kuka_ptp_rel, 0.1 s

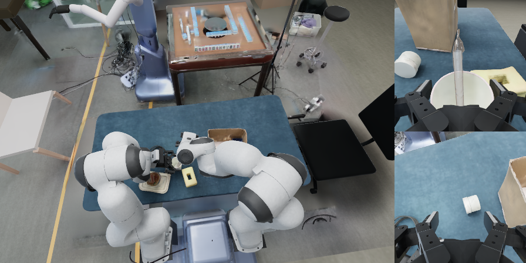R joints 16 -8 18 -150 -68 160 68, 426 18 199, 59 -4 -80, -24 -96 -13, 68. L joints 9 15 -6 -151 -79 119 118, 365 88 77, 1 -87 -49, -100 -2 1, 85. Camera -101 -3 1233, 50 -3 -86, -11 -99 -3

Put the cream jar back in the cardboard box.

R: PTP_REL {A1 -0.23, A2 2.10, A3 -0.90, A4 0.92, A5 5.97, A6 0.61, A7 -8.55}
L: PTP_REL {A1 0.51, A2 -0.73, A3 0.45, A4 -0.20, A5 1.06, A6 -0.51, A7 -0.48}
L: GRIP(85.0)
